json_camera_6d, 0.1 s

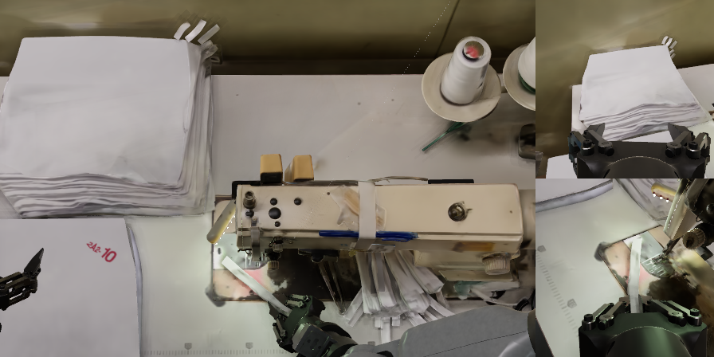R 10 202 1328, -40 -22 89, 53 -85 2, 15. L -370 95 1159, 21 -53 82, 97 23 -9, 89. Camera 1335, 0 -33 -94
{"right": {"position": [0.010, 0.202, 1.328], "rotation": [-0.749, -0.476, -0.462, 0.525, -0.851, 0.024], "gripper": 0.015}, "left": {"position": [-0.370, 0.095, 1.159], "rotation": [0.141, -0.814, -0.564, 0.968, 0.234, -0.095], "gripper": 0.089}}

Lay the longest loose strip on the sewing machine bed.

{"right": {"position": [0.010, 0.202, 1.329], "rotation": [-0.748, -0.477, -0.462, 0.527, -0.850, 0.025], "gripper": 0.028}, "left": {"position": [-0.370, 0.095, 1.159], "rotation": [0.141, -0.814, -0.564, 0.968, 0.234, -0.095], "gripper": 0.089}}
